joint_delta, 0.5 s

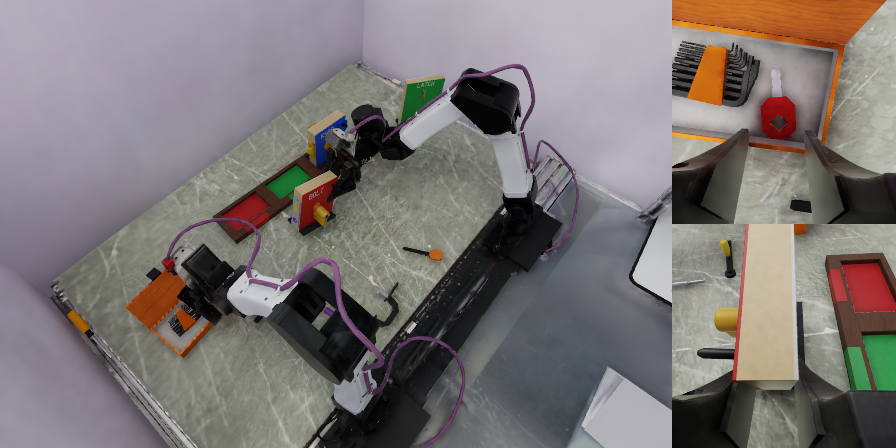R joints 18 120 62 35 -65 -18, 393 -16 92, 9 98 -15, 99 -10 -3, 30. L joints 5 99 55 -9 -6 -6, 396 351 41, 59 15 -79, 23 -97 0, 49. Camera -47 446 939, 36 -41 -84, -75 -67 0

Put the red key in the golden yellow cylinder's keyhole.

R500500500500498500470 L489529492551473471499
